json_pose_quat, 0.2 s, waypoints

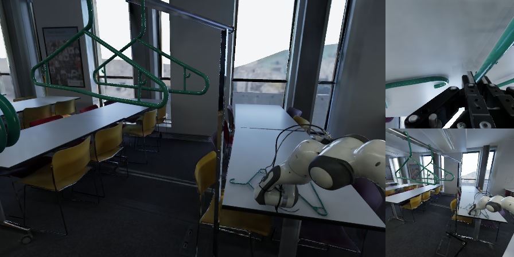R 751 -288 22, 57 -48 -67, 73 66 16, 9. Camera 56 728 710, 79 -55 -28, -57 -82 1
{"arm": {"position": [0.751, -0.288, 0.022], "rotation": [0.395, 0.400, 0.821, -0.097], "gripper": 0.009}}

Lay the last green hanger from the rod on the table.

{"arm": {"position": [0.747, -0.291, 0.022], "rotation": [0.397, 0.394, 0.823, -0.100], "gripper": 0.000}}
